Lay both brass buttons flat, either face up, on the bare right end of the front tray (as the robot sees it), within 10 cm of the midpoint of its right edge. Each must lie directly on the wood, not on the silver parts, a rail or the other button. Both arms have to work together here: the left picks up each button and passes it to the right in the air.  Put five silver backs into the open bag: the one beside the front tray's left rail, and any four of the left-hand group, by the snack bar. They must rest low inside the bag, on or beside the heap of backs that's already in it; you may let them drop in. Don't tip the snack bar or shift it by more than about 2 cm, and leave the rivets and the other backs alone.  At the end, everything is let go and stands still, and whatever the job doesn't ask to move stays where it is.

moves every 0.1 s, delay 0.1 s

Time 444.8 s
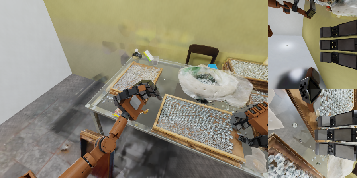C542 R630651334495600509458506409017e647620203 L515601360557430456581539543035e421637257 E500541

R500503500
R500503500
R500502500
R500502500
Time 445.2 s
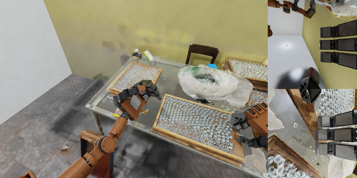C542 R630652334495599509458506409017e647620203 L515601360557430456581539543035e421637257 E500541

R500503500
R500503500
R500503500
hold
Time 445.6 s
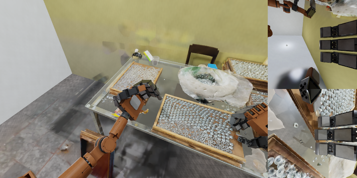C542 R630653334495599509458506409017e646621203 L515601360557430456581539543035e421637257 E500541

R500502500
R500502500
R500503500
R500503500
